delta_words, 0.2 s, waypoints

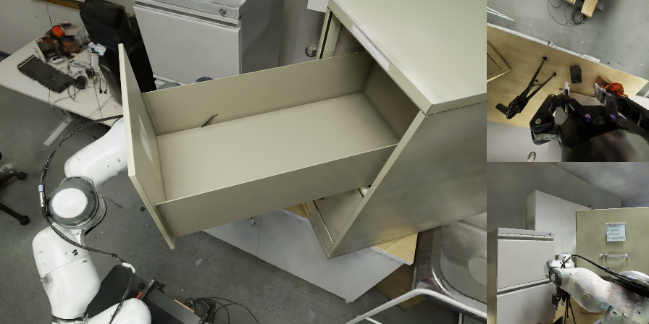R -109 925 757, 2 99 15, -99 0 16, 61. Camera 1106, -1 81 59, 100 1 0

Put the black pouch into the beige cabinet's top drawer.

R right 1 down 29 away 21 tipaway 2 close 1
